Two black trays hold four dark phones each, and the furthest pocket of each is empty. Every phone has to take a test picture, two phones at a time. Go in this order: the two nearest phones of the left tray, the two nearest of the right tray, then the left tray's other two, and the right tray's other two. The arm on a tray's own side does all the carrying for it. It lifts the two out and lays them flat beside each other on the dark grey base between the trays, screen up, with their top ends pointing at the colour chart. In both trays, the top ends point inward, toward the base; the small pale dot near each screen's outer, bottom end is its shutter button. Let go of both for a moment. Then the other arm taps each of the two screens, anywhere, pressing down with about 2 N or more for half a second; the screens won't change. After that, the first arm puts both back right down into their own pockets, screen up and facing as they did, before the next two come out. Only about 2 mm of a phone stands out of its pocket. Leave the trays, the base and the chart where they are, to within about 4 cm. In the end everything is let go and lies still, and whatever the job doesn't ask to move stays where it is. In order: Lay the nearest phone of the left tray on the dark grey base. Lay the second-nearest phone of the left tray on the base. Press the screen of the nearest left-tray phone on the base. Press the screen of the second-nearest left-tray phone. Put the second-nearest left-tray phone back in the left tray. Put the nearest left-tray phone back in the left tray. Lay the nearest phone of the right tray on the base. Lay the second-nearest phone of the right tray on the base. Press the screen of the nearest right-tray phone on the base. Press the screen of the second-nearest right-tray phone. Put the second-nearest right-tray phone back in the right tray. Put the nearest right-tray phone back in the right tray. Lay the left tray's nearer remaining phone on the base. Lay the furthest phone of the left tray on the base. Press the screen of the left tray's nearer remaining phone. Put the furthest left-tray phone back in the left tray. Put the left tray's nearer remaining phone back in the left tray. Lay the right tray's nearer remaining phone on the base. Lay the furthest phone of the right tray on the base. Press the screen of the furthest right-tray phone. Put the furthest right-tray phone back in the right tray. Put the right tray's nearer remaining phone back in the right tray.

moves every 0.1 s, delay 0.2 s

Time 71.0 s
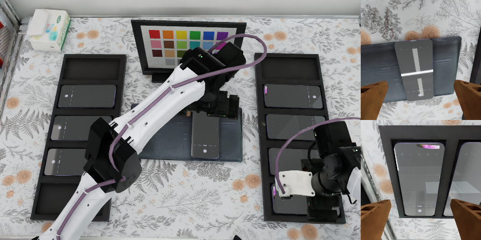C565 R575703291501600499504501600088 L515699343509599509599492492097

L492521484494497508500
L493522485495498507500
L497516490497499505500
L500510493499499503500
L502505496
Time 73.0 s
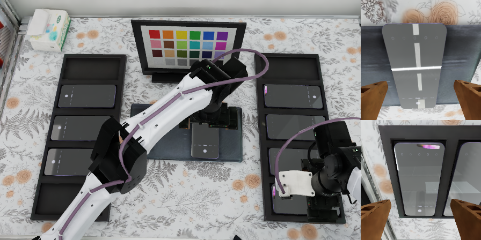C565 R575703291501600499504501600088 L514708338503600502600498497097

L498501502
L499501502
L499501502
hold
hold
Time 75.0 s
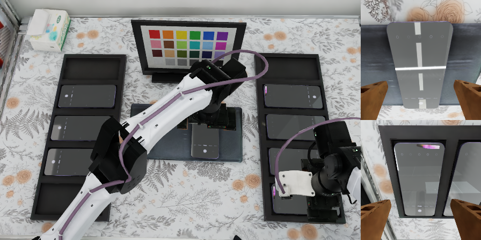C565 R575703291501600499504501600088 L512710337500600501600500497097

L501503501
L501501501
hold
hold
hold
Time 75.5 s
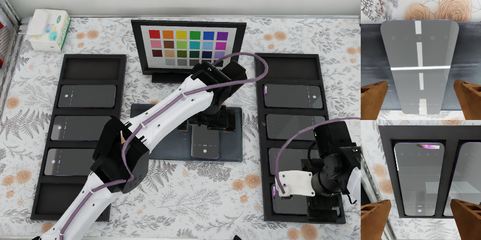C565 R575703291501600499504501600088 L513712338499600501600501497097

hold
L499500499499500500466
L500499500499500500466
L500499499499501500482
L500499499499501500489
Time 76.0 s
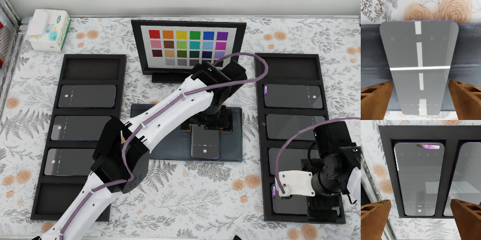C565 R575703291501600499504501600088 L513712338499600501600501497075

L500499499499500500489
L500499499499500500489
L502486501501500498490
L504474503504500496490
L505463503506500494490
L505453504507500493490
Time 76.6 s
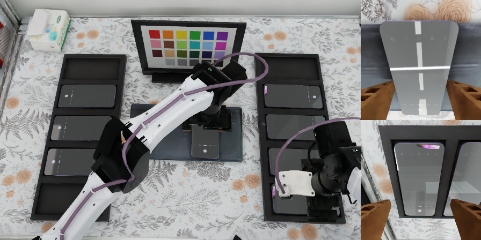C565 R575703291501600499504501600088 L513712338499600501600501497075

L497452500507504493490
L490450496507507494490
L478451489507514494490
L474456488508519493490
L476464492508518493490
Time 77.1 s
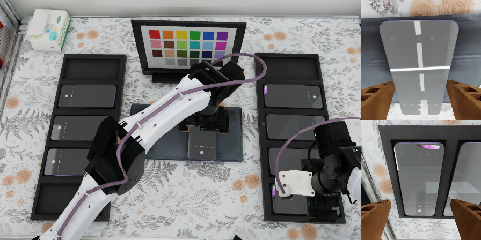C565 R575703291501600499504501600088 L509707334499600500600501492075

L476469496509520493490
L475473496509521493490
L477475495508520493490
L474473493508521494490
L473474493509522493490
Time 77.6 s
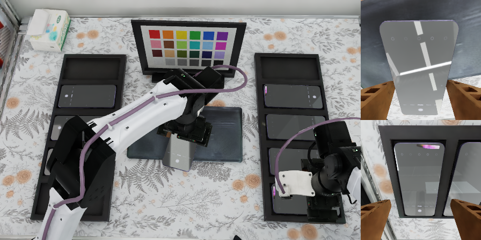C565 R575703291501600499504501600088 L495704326498600499595502470075

L476476493509520493490
L473477491508521494490
L472479492508522494490
L475481492508520495490
L472482490507521495490
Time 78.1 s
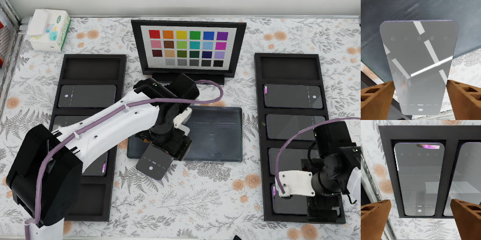C565 R575703291501600499504501600088 L482702320500600500586500448075

L471483489508523495490
L473484490507521495490
L471484488507521496490
L470485487507523496490
L472487487507521496490
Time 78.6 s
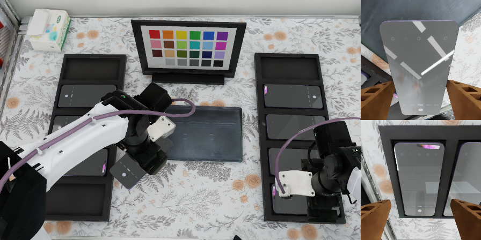C565 R575703291501600499504501600088 L469700313500600500572500431075

L470487486507522497490
L469488486507523497490
L472490487506521497490
L469491486506522497490
L468492484506523498490
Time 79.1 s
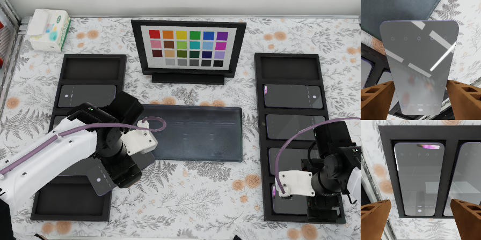C565 R575703291501600499504501600088 L456698306501600501554500416075

L470493483505522499490
L469494482505523499490
L466496479504524500490
L468498478503522500490
L467500476503523500490
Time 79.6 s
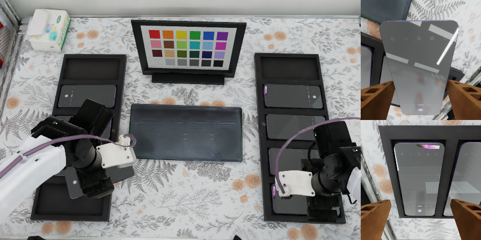C565 R575703291501600499504501600088 L443698302502600504534503406075

L468502476503524500490
L470503476502523500490
L476505478502522500490
L482508482501520500490
L488508484501516500490
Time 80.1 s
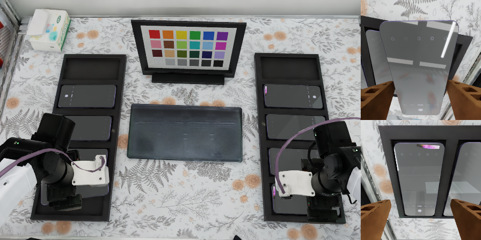C565 R575703291501600499504501600088 L430699295501600505513505401075

L495510490502512499490
L499510495503508498490
L501510499504505498490
L502509502505503498490
L502508504506502498490
